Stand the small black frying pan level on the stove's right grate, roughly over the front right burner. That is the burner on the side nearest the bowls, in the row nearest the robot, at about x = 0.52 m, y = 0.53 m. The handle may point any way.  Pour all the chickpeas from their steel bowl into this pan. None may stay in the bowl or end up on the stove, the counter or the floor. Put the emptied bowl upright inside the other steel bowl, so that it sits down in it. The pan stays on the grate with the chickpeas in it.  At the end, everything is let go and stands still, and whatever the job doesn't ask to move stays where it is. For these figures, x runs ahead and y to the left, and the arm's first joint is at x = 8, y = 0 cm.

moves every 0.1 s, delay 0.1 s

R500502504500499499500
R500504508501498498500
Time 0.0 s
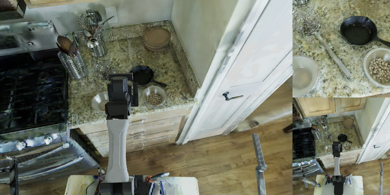C559 R476687360499567574600499502074

R501510520501494495492
R501517530501491492492
R502527540500488489489
R502535546499487488495
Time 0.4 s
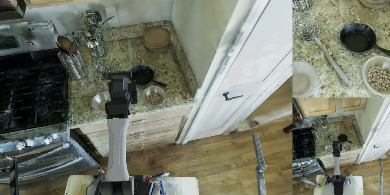C559 R477686365499563577600495506063

R501539546498486488495
R500540545499485488496
R499541545499484488492
R499542545499484488500
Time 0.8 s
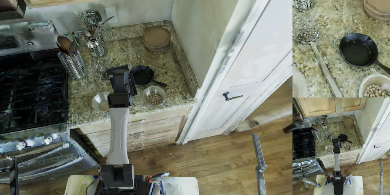C559 R477692378497562579597483516049

R499536533498487491500
R499536533497487490494
R500535535498486490495
R500538542499485488500
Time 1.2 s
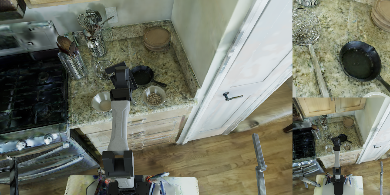C559 R477698388494561579593474527047

R500532534499488491500
R501528535500488491500
R501523536501487491500
R502522540502487491500
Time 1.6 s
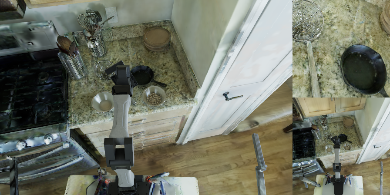C559 R477706398492562578587466537046

R502525533501489492500
R501527526499490493500
R501525522498491494500
R501522521499492494500
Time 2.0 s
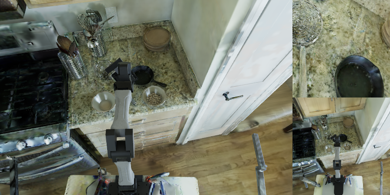C559 R478709407489560579580459543046

R501521519499493495500
R501522515498494496500
R501523514497494497500
R501523513497494497500
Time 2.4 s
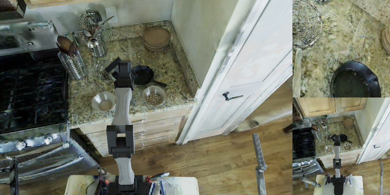C559 R478710411488559580576454546046

R501524512497495497500
R501524512497495497500
R501523510497496498500
R501522508497496499500
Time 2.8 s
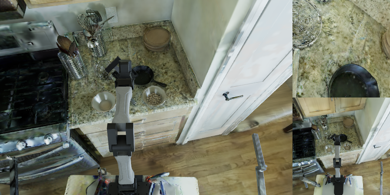C559 R478712414487559580574452547046

R500520505496497499500
R501520505496498500500
R501520504496498500500
R501522503495498500500
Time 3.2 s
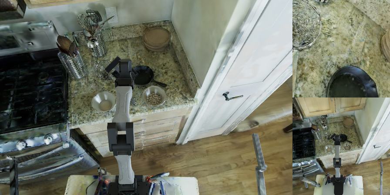C559 R478711415487558580573451548046

R501522502495498500500
R500515501497499500500
R499506499
R499499498
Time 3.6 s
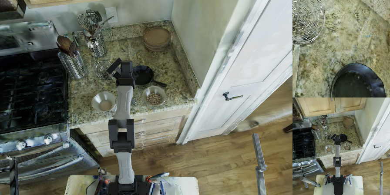C559 R478717416486562577572453551046

R499498498
R499498498
R499498498
R500498498
R500499498
R500499498
R500499498
R500498499
R500497499
R500495500
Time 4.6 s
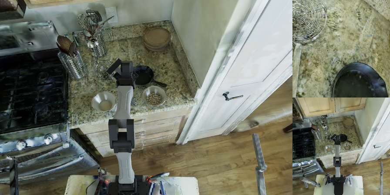C559 R478718415485562577572453551046

R500495500
R499498503
R499500506
R498508516
R498515525
R498526528
R499539527
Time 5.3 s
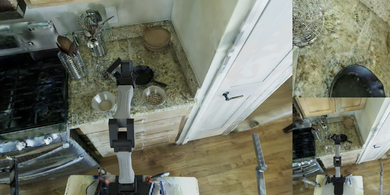C559 R478718418485560578572452550046

R499546517
R499546512
R499543507
R499543506
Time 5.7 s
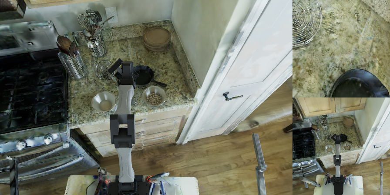C559 R478725422485559579572452549046

R500541506497500499500
R501537506497500499500
R503534506496500499490
R504532506496500499490
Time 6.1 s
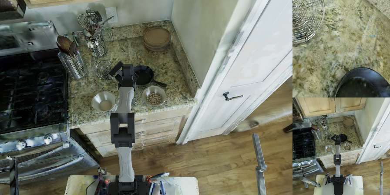C559 R478729423485558580572451549044

R506531506496500500489
R507531506496500500500
R506529505496500500495
R507529505496500500496
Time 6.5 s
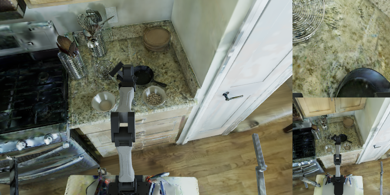C559 R478731424485558580572451549028

R507529505496500500492
R507530505496500499500
R508530505497501499500
R506529504496501499500
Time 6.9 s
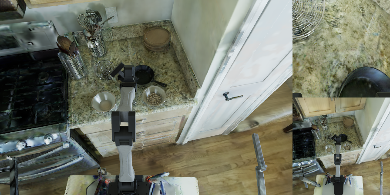C559 R479733425484558580572451550024

R504529503496501499500
R504529502495501499500
R504529501495501499500
R504528501495501499500
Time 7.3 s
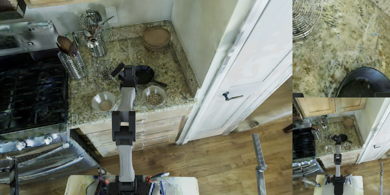C559 R480733425485558580572451549024

R504529501495501499500
R504526500495501499500
R504516500497501499500
R504505500
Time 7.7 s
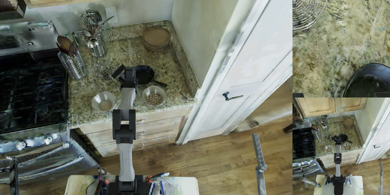C559 R480739426484560578572452551023

R503505500
R503505500
R502505500
R502504500
R502504500
R502504500
R502504500
R502504500
R502504500
R502504499
R501504499
R501504499499500500476
R502504499499500500476
R501502499499500500489
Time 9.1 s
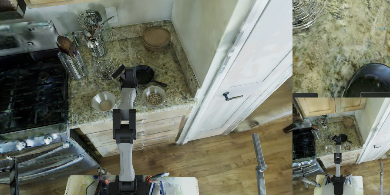C559 R480740426485560579571452551009

R499501497498500501493
R499501497498500501493
R499501497498500501493
R498500496498500500493
R497499495499500499493
R497492495500500497493
R497485495501500496493
R496476495502500495493
R495467495502501494493
R495457494503501494493
R496446494503501494493
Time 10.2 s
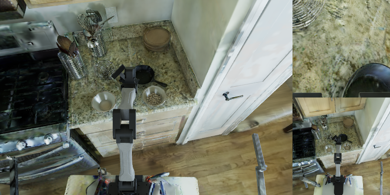C559 R480740426486560578570450551007

R494437494505501495493
R492428494507500495493
R490428498510500496493
R489429502512499497493
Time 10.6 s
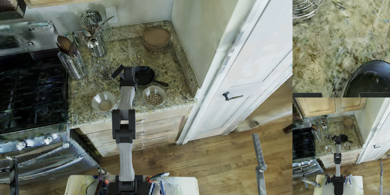C559 R481740423490567574569451554007

R489429504514499498493
R489428506515498499493
R489428506515498499493
R489428506515498499493
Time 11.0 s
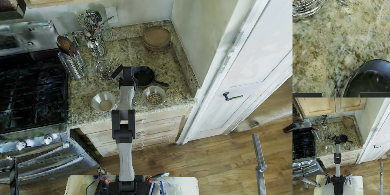C559 R481740422491569572569452554007

R490430507516498499493
R489425505517498499493
R490425504517498499493
R495428508518499498493
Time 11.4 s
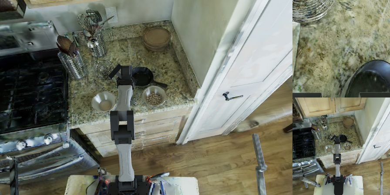C559 R478737420491570570568453556007

R501431513519500498493
R506434516520501498492
R509435518521501498492
R509435518521502498492
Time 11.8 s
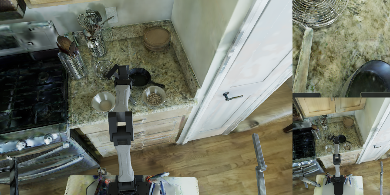C559 R475736418489572569567454558008

R509435518521501498492
R509437518520501498492
R507443518519501498491
R505454518517501498489
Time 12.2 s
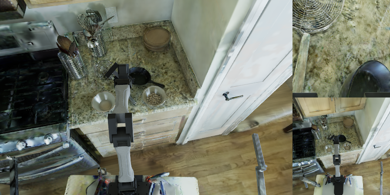C559 R475730418489569572567452556011

R505466518514501498489
R505477518512501498489
R504487516509500498490
R503493512506500499490
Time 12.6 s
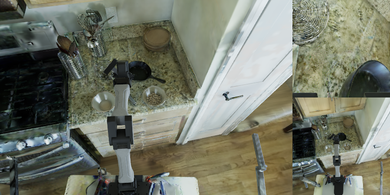C559 R476721420490562578567446551011

R502496509504500499490
R500499507
R499501505
R498502504
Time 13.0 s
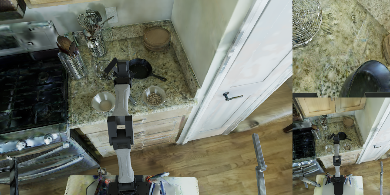C559 R477719422491559580567444549011

R498503503
R498503503
R498503503
R499503503
R499504503
R499505502
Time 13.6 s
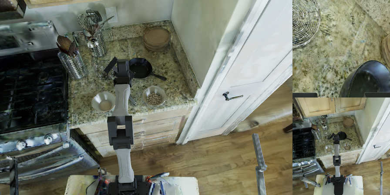C559 R477718422491558581567443548011

R499505502
R499505502
R497502500
R495498497500499498490
R489489491500498495490
R484479484500497493490
R470466474501494490490
R459454464501491488490
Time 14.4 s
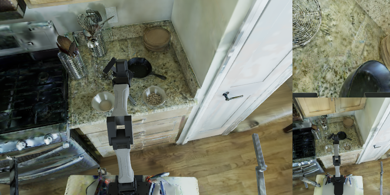C559 R476718422493559581563440549011

R453452460501490490490
R454454460502489492490
R460462464502490494490
R480478471499495495490
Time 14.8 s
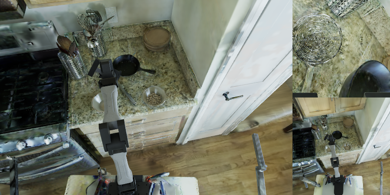C559 R458707416487557581552434555011

R483492472496496496490
R479501471495495496490
R473501469495494497490
R477499472496495497490
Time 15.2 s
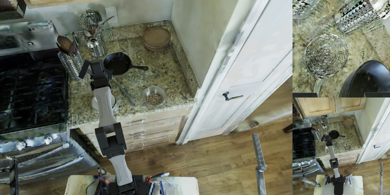C559 R449704413482556581546432557011

R469498469496492498490
R467498467497491498490
R465498466497490498490
R476497469497493498490
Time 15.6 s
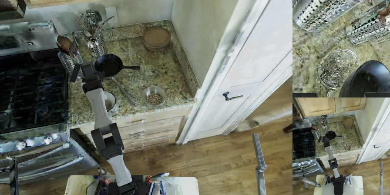C559 R437704410476556579541432561011

R474496470497492498490
R473497469497492498490
R469497467497491498490
R477497470497492498490
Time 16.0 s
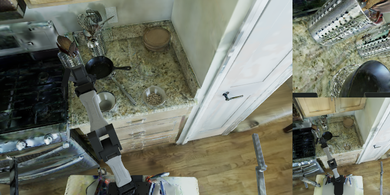C559 R426704405469557577535432564011

R474498468497491498490
R473499468497491498490
R469501467497490498490
R477500470497492498490
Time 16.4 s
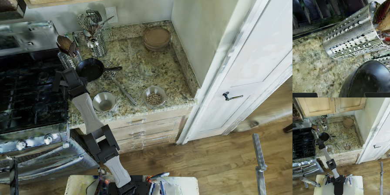C559 R415704401463557574529432567011

R474502469497491498490
R472504469497490498490
R469505469497489498490
R476505473497491498490
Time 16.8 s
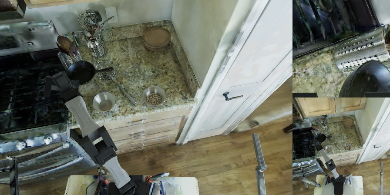C559 R404704395457557570523432569011

R473507472497490499490
R470508472497490499490
R465510472497489498490
R472510476498490498490
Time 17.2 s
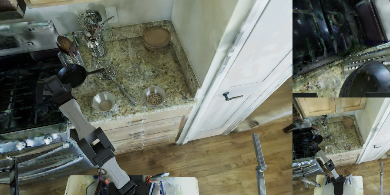C559 R395704389451557566517432571011

R468512476498490498490
R466515477497489498490
R462517477497489498490
R468517483497491499490
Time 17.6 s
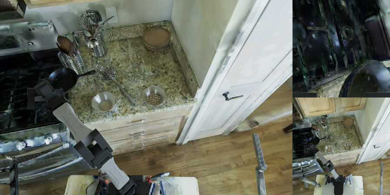C559 R385704382446557562510431572011

R465518481497490499490
R462517479498489499490
R458515478499488499490
R465511482499490500490
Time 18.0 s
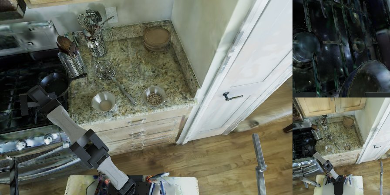C559 R376708377441558556503432574011

R463511480499489500490
R462511479499489501490
R459513478499489500490
R466512482499490500490
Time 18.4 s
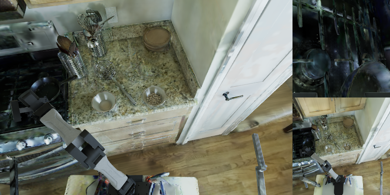C559 R365710371436558550496432573011

R465518481499490500490
R465524480499490500490
R466525483499491500490
R467532486499492501490
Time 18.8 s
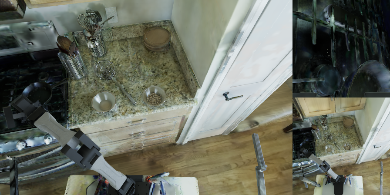C559 R356714366433559545490432573011

R471534489499494501490
R477529492499495502490
R483527495500497502490
R488527497
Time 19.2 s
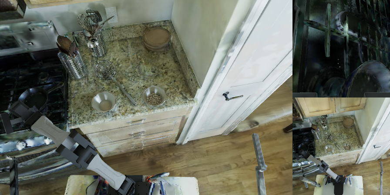C559 R349722363431559541486433573011

R490528497
R493528496
R496533494497498498490
R498536493497498497490
